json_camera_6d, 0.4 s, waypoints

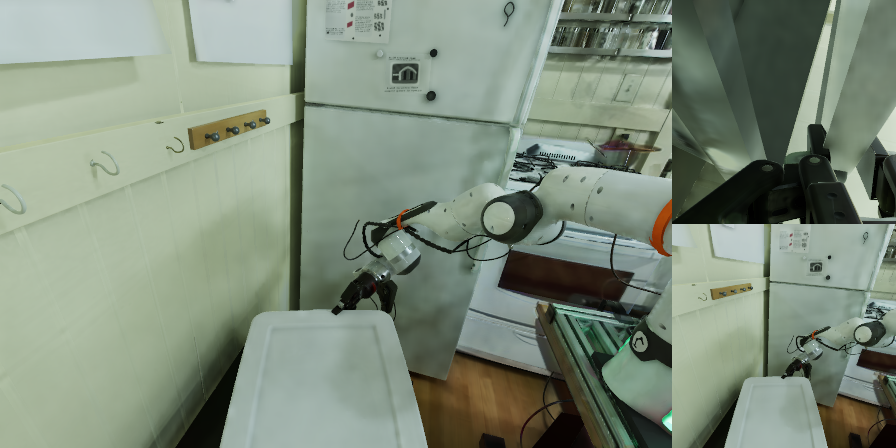R 1 267 973, -67 50 -55, 2 -73 -68, 20. Camera 395, 6 -89 -45
{"arm": {"position": [0.001, 0.267, 0.973], "rotation": [0.741, 0.466, -0.483, 0.018, -0.733, -0.681], "gripper": 0.020}}

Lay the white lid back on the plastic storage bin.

{"arm": {"position": [0.002, 0.287, 0.987], "rotation": [0.749, 0.504, -0.431, 0.010, -0.659, -0.752], "gripper": 0.000}}
